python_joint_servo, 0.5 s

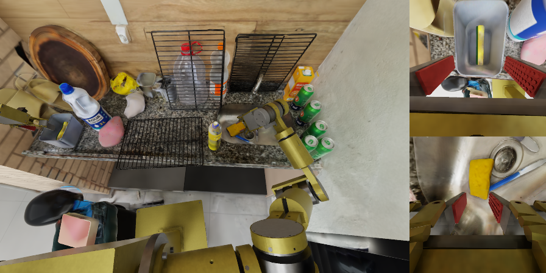R joints -73 51 -106 104 45 -83 -90, 542 -528 129, 36 17 -92, -85 -34 -40, 41. L joints -145 -71 126 -93 -43 116 -33, 566 407 299, 20 -2 -98, -12 -99 -1, 81. Torso joints 219. Base. Camera 95 -280 916, 46 -4 -88, -14 -99 -2
right.servo_j([-1.279, 0.891, -1.846, 1.813, 0.779, -1.455, -1.567])
right.gripper.move(0.041)
left.servo_j([-2.536, -1.244, 2.203, -1.615, -0.748, 2.027, -0.585])
left.gripper.move(0.081)
torso.move(0.219)
base.move(0.000, 0.000, 0.000)

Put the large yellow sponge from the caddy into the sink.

right.servo_j([-1.239, 0.872, -1.838, 1.846, 0.809, -1.506, -1.545])
right.gripper.move(0.083)
left.gripper.move(0.083)
